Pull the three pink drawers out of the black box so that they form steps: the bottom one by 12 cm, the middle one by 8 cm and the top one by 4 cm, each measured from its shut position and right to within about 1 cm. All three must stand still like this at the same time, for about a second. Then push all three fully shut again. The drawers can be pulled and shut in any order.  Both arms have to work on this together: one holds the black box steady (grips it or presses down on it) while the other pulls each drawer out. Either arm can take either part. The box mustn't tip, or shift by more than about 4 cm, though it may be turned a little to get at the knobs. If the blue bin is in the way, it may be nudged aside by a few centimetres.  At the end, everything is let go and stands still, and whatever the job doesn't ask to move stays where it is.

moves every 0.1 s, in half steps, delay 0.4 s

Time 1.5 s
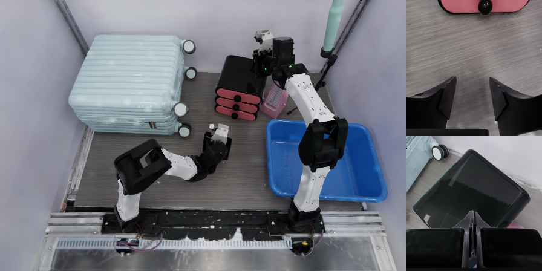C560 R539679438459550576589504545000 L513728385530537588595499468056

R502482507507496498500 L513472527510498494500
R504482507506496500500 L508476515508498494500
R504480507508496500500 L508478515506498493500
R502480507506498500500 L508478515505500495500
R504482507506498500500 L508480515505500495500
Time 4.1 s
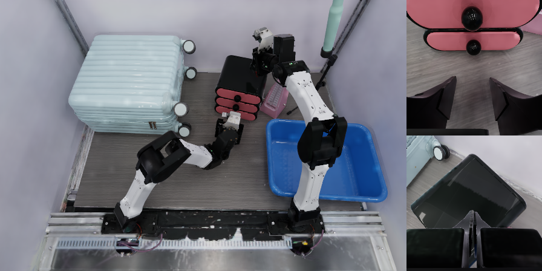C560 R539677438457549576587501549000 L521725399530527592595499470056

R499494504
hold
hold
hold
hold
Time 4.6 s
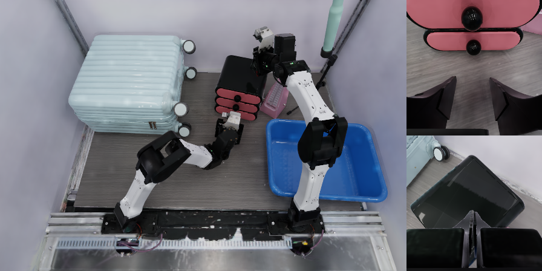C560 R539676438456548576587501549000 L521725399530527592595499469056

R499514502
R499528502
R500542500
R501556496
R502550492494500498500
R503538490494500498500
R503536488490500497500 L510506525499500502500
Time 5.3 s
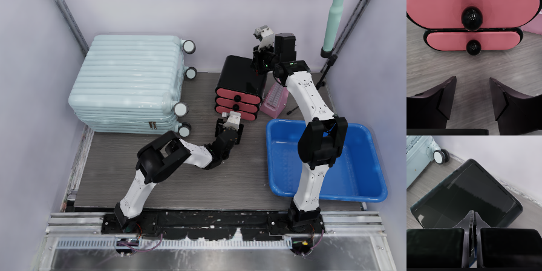C560 R539678439456546577587500549000 L521725399530527592595499469056

R504546485486502498500 L519512553498502506500
R508576473474502495500 L527514582496502505500
R511606461462502494500 L526520594495500509500
R515634446453504491500 L520524576493502510500
R518650434445504489500 L517526552493502510500
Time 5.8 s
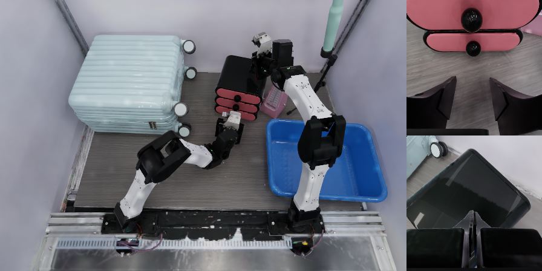C560 R539683439456548576587501549000 L522724401530526592595499469056

R518642436447504489500 L509528519491504510464
R516640436447504489500 L505526504493504509464
R514638435447504489500 L500518500494502507474
R514638435447504489500 L500514500495502505490
R514638435447504489500 L500514500495502505490
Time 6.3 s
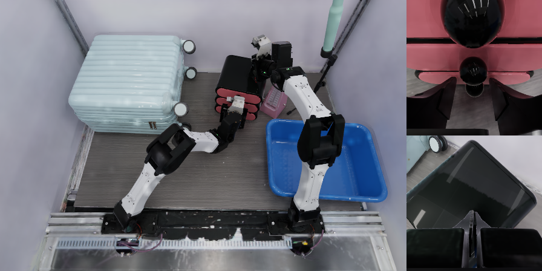C560 R539686439456551574587502550000 L527724417529525592595499470045

R514638435447504489500 L500514500495502505490
R514638435447504489500 L492502471498498499490
R514638435447504489500 L486490440501496496490
R514638435447504489500 L472492401500496494490
R514638435447504489500 L461492373499496496490
R514638435447504489500 L455492365499494496490
R514638435447504489500 L456492367499494496490
R514638435447504489500 L460490389499494496490
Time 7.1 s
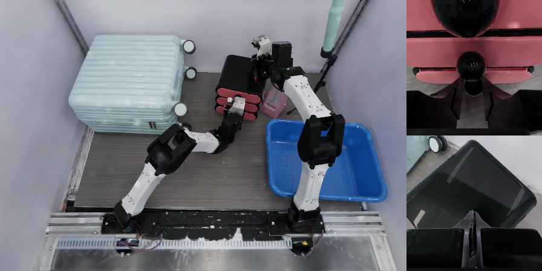C560 R539686439456551574587502550000 L525725413529525592595499470031

R514638435447504489500 L467490410499494496490
R514638435447504489500 L476488444499494496490
R514638435447504489500 L482488466499494496490
R514638435447504489500 L487488480499494496526
R514638435447504489500 L486488482499494496526
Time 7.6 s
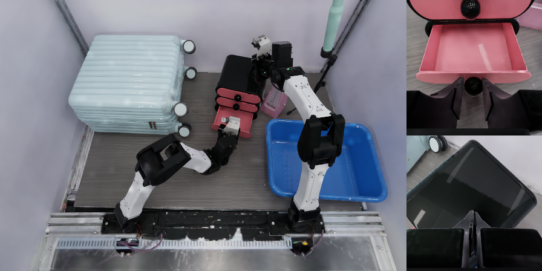C560 R539686439456551574587502550000 L519725391529525592595499470031

R514638435447504489500 L488488482499494496521
R514638435447504489500 L489488480
R514638435447504489500 L489488480
R514638435447504489500 L489490480
R514638435447504489500 L489488480
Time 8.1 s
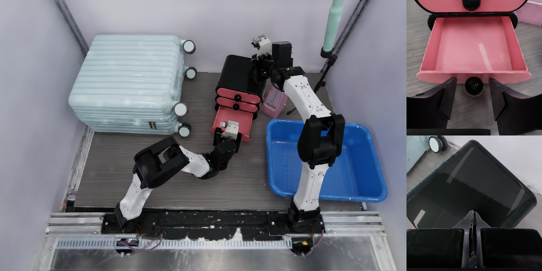C560 R539686439456551574587502550000 L518725389529525592596499471055

R514638435447504489500 L482476462498496501500
R514638435447504489500 L472464444496496505500
R514640435447504489500 L481416457497498503500
R514638435447504489500 L492376483498500499500
R514638435447504489500 L504412537497500503500
R514640435447504489500 L517460580495500509500
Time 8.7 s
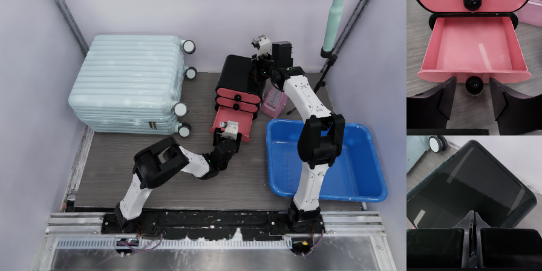C560 R539686439456551574587502550000 L517723387528526592596499471055

R514638435447504489500 L515510589494500513500
R514638435447504489500 L509550573490502520500
R514638435447504489500 L505554526489504516500
R514638435447504489500 L507530498493504509500
R514638435447504489500 L506508487
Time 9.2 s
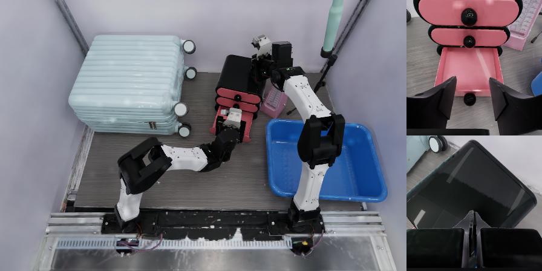C560 R539686439456551574587502550000 L521704396528521594596495472055

R514638435447504489500 L505504489
R514638435447504489500 L503504488
R514638435447504489500 L505504489
R514638435447504489500 L505504489
R514638435447504489500 L505504489
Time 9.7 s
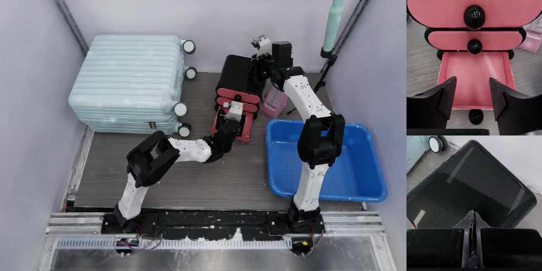C560 R539686439456551574587502550000 L521710400527526593596500472055

R514638435447504489500 L505504489
R514638435447504489500 L505504489
R514638435447504489500 L503504488
R514638435447504489500 L502504492
R514638435447504489500 L500504494
R514638435447504489500 L500504494
R514638435447504489500 L500504494
R514638435447504489500 L500504494
R514638435447504489500 L500504494
R514638435447504489500 L500504494
R514638435447504489500 L500502494
R514638435447504489500
R514638435447504489500
R514638435447504489500
R514638435447504489500
R514638435447504489500 L507502527499502502500
R514638435447504489500 L517504557496504505500
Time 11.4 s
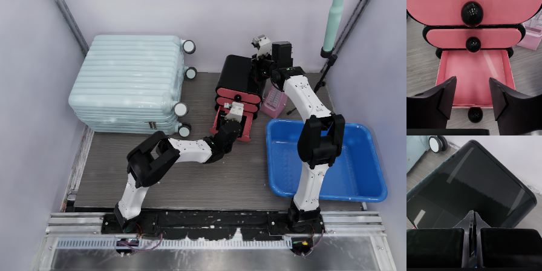C560 R539686439456551574587502550000 L521711399528527592596500471055

R514638435447504489500 L529500589
R514638435447504489500 L530502614
R514638435447504489500 L515514602
R514638435447504489500 L509520579496500505500
R514638435447504489500 L505522543496502505464
R514638435447504489500 L506516524498502506464
R514638435447504489500 L500510516499502504475
R512638435447504489500 L505510512499502502490
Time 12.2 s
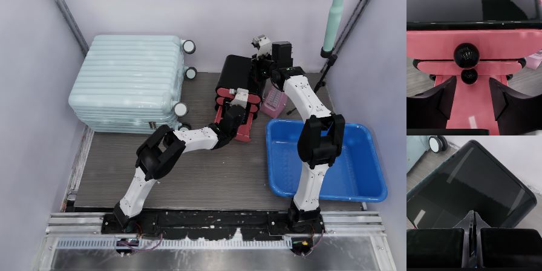C560 R539686439456551574587502550000 L527709415528527592596499471055

R512638435447504489500 L504510514499502502490
R512638435447504489500 L505510512499502502490
R512638435447504489500 L497498482501500496490
R512638435447504489500 L491486452505496491490
R512638435447504489500 L478488415505496491490
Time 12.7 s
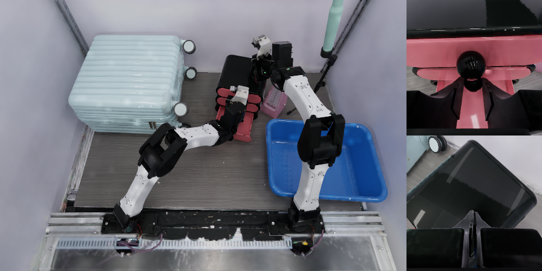C560 R539686439456551574587502550000 L527710417528528592596501471031

R512638435447504489500 L465490388502496492490
R512638435447504489500 L467488402502496492490
R512638435447504489500 L472488422502496492490
R512638435447504489500 L482486460502494492490
R512638435447504489500 L488486482504496493490
R512638435447504489500 L493486496504496493526
R512638435447504489500 L494486498504496493526
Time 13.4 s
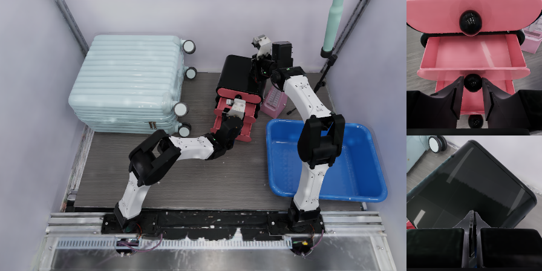C560 R539686439456551574587502550000 L522710399528527592596501471031

R512638435447504489500 L494486498504496493521
R512638435447504489500 L494484500504496493500
R512638435447504489500 L493484502504494493500
R512638435447504489500 L494484500504494493500
R512638435447504489500 L493484502504494493500
